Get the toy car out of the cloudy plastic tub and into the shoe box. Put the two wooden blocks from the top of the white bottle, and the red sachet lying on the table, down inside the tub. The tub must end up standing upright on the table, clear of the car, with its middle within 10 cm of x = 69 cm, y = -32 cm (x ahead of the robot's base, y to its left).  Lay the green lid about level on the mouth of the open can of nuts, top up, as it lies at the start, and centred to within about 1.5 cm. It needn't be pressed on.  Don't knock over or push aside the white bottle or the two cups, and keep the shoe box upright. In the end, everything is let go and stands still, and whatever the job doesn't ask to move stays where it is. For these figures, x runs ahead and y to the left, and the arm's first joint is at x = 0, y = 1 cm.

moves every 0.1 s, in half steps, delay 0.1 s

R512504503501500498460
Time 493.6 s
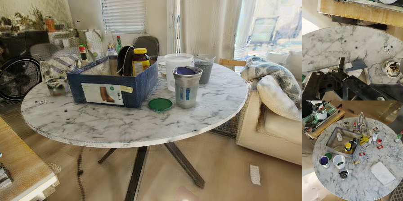C527 R422486365484598489413492549088e336410302

R525510507502500499460
R552518515505502497460
R577526520507502496465
R577524520507502496474
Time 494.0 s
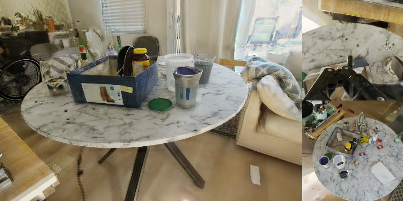C527 R425487367485598490414492550062e338409304

R587522523507502496483
R595520525508502494493
R602518528510502492500
R579512522507500496500
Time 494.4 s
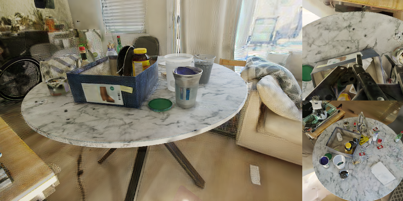C527 R436492370489599495415493552040e344406308

R578512526510500494500
R583512532514500493500
R593514539517502492500
R573510529512500495500
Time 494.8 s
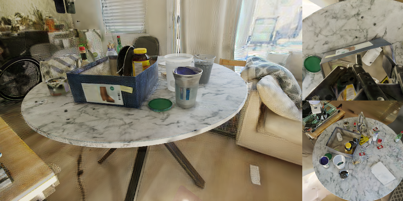C527 R447495373493600500416494554041e350404313

R576510532512502493500
R584512536515502489500
R595514541518502488500
R573510531515500491500
